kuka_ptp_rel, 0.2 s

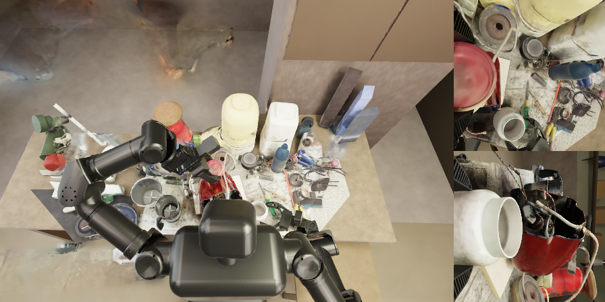R joints 46 -31 -12 -120 -21 -15 62, 227 -160 52, 33 93 -17, 94 -34 0, 84. L joints 56 129 97 -119 140 74 23, 330 48 327, 21 -48 -85, -92 -39 -1, 77. Camera -88 2 1229, 49 0 -87, -1 -100 0

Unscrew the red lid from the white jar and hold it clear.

R: GRIP(70.4)
L: PTP_REL {A1 0.14, A2 0.09, A3 0.05, A4 -0.03, A5 -0.01, A6 -0.04, A7 0.12}
L: GRIP(59.6)
